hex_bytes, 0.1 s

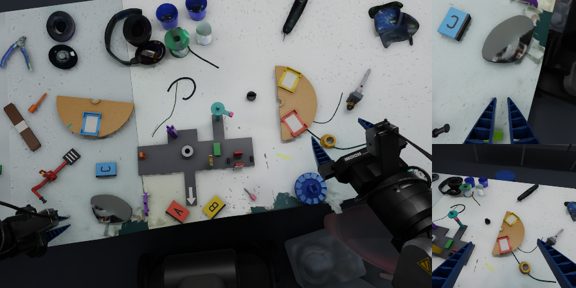R 251 603 124, -28 59 76, 93 -3 36, 101. L -404 822 -75, 46 87 18, 46 -6 -89, 16. Camera 859, 0 99 17, 100 0 0

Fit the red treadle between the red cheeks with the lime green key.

8008008008008008000007717AE76A7D57A185DD84
